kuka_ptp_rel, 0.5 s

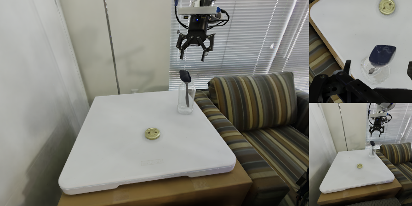R joints -11 44 -3 -69 21 100 52, 696 -75 271, -13 36 -92, 95 32 -1, 87. Camera 323 462 436, 65 -57 -50, -67 -75 -2

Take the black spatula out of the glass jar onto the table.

PTP_REL {A1 -0.21, A2 1.64, A3 -0.21, A4 1.39, A5 0.38, A6 0.01, A7 0.73}
GRIP(88.0)
